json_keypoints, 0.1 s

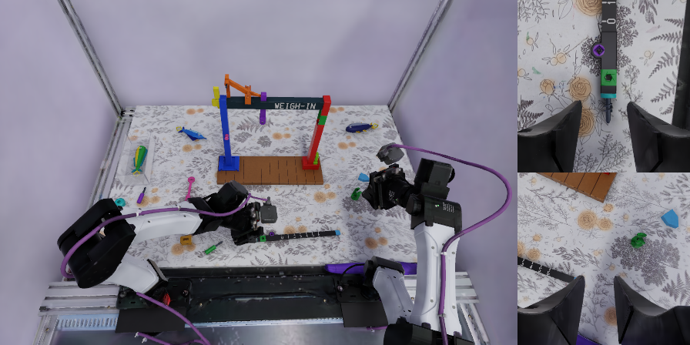R 211 -293 211, 74 32 -59, 39 -92 0, 31. L 164 24 55, 7 -70 -71, -100 -7 -2, 45. Camera -199 42 899, 57 -4 -82, -3 -100 2
{"right": {"points": [122.1, -331.2, 281.3, 201.5, -270.0, 210.6, 221.2, -316.5, 210.5]}, "left": {"points": [155.9, 107.8, 140.0, 131.5, 21.1, 54.1, 196.8, 26.0, 55.6]}}

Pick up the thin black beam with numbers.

{"left": {"points": [154.1, 109.7, 134.7, 126.2, 25.0, 47.9, 192.2, 29.4, 47.6]}}
